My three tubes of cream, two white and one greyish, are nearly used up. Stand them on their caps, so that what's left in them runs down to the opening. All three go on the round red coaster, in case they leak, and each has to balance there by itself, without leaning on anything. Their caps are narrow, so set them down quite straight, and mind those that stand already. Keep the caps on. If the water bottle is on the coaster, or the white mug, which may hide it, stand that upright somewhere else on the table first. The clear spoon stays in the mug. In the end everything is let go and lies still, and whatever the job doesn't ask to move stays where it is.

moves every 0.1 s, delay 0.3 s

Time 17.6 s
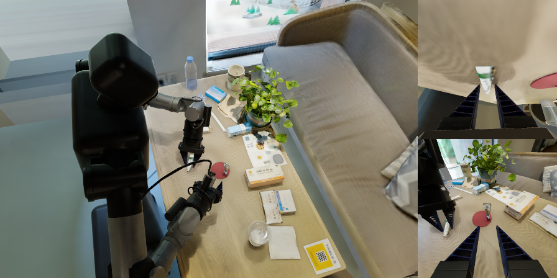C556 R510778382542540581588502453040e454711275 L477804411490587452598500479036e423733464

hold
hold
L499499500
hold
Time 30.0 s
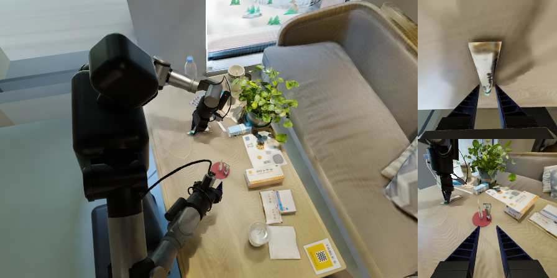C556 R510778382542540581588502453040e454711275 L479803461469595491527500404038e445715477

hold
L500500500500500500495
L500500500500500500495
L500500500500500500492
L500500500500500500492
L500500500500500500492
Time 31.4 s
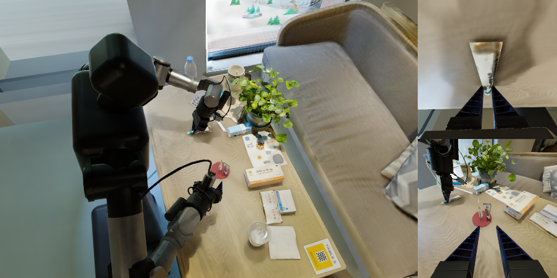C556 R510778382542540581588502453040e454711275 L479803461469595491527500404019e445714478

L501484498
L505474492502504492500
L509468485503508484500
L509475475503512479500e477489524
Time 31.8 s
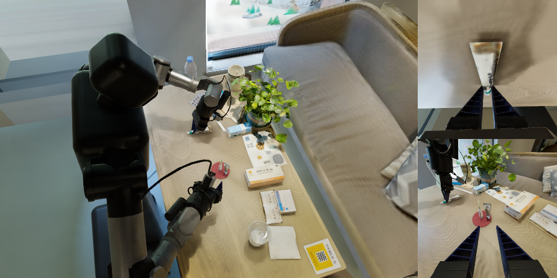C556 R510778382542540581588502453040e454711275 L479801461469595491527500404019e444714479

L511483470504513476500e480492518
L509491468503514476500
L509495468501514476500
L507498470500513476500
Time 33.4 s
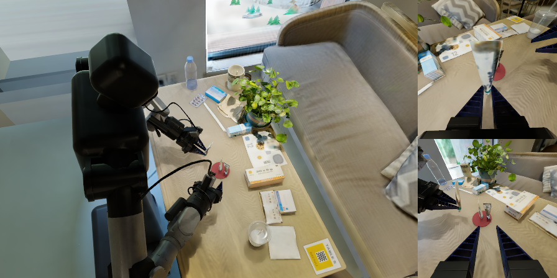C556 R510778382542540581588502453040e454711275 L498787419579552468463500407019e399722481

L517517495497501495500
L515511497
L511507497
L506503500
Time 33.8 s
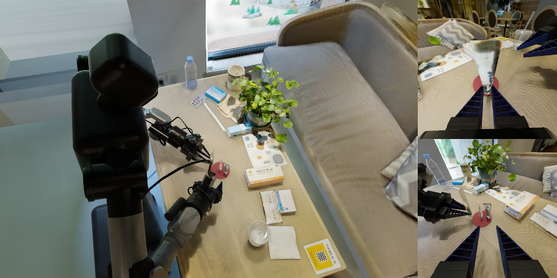C556 R510778382542540581588502453040e454711275 L505791410584531455452499412019e392733462

L503500500
hold
hold
hold
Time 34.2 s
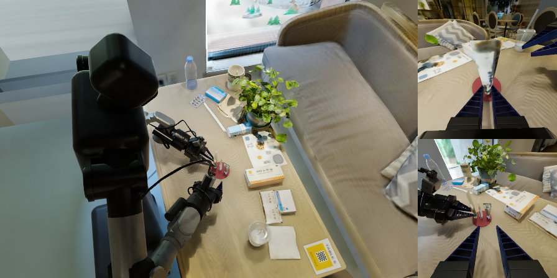C556 R510778382542540581588502453040e454711275 L508793409584529455453499412019e395735457

L501503501
L500505501499500500500
L500504501
L500504501
L500503500
L500503500
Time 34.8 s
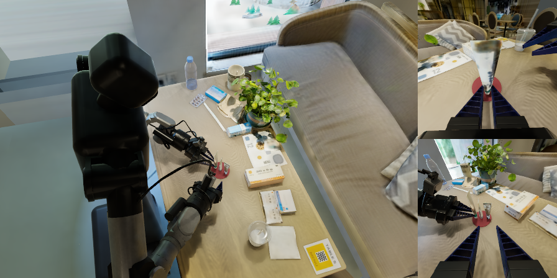C556 R510778382542540581588502453040e454711275 L509794409584529454452499412019e396736456

L500503501
hold
hold
L500500500
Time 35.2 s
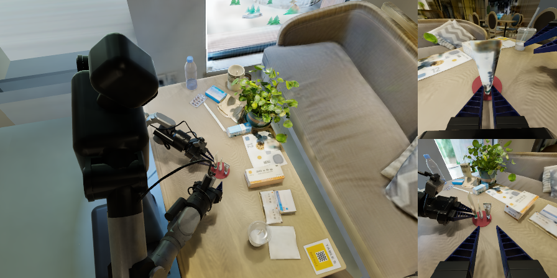C556 R510778382542540581588502453040e454711275 L509795409584529454452499412019e396736455

hold
hold
hold
hold
L500500500500500500521
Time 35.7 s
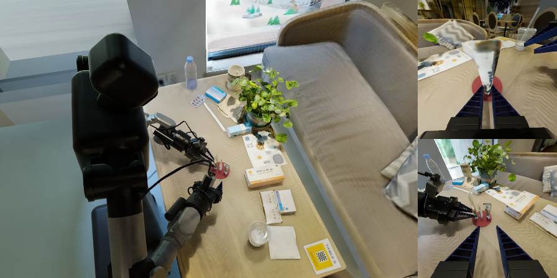C556 R510778382542540581588502453040e454711275 L509796409584529454453499412019e396736455

L500500500500500500521
L500500500500500500514
hold
hold
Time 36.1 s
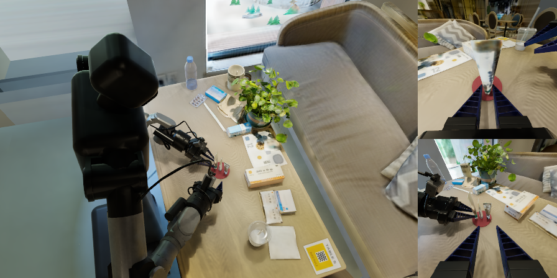C556 R510778382542540581588502453040e454711275 L509796409584529454453499412031e396736455

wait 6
L493497503
L486495507
L472489515
L463482520
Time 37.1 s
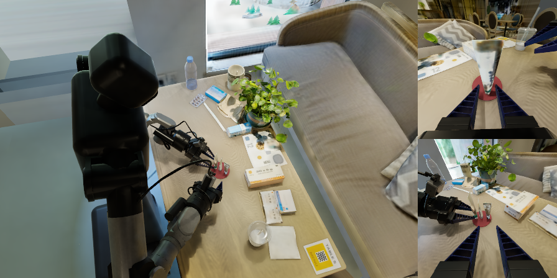C556 R510778382542540581588502453040e454711275 L508795409584529454453499412039e395736456

L467476518
L477471512
L488476506
L493485502
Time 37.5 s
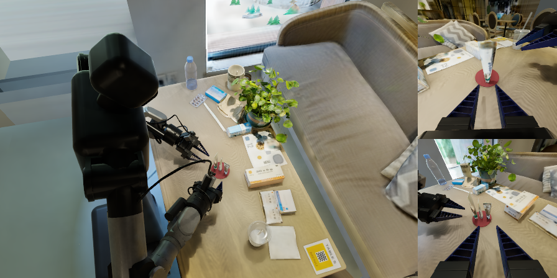C556 R510778382542540581588502453040e454711275 L497791416584530454453499412039e385731460

L498492500
L499498500
hold
hold
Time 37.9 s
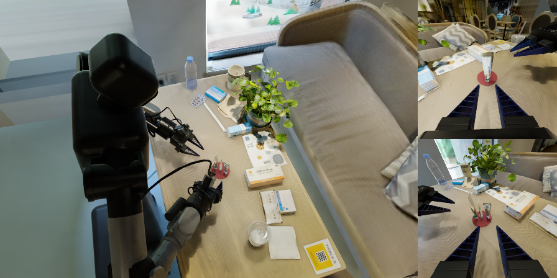C556 R510778382542540581588502453040e454711275 L492783418584529454453499412039e379725466

hold
hold
hold
hold
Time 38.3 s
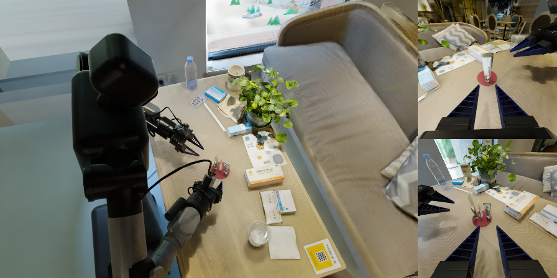C556 R510778382542540581588502453040e454711275 L492782418584529454453499412039e378725466

hold
hold
hold
hold
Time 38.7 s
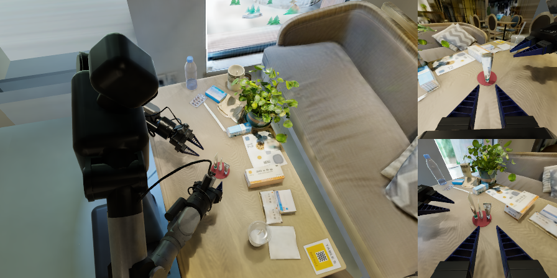C556 R510778382542540581588502453040e454711275 L492782418584529454453499412039e378725466

hold
hold
hold
hold
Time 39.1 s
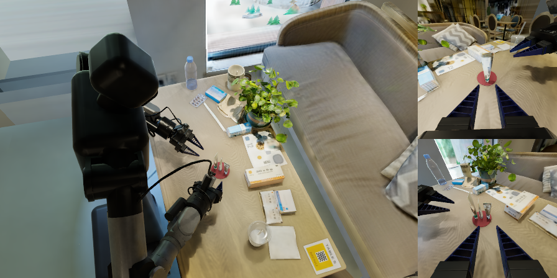C556 R510778382542540581588502453040e454711275 L492782418584529454453499412039e378725466

done
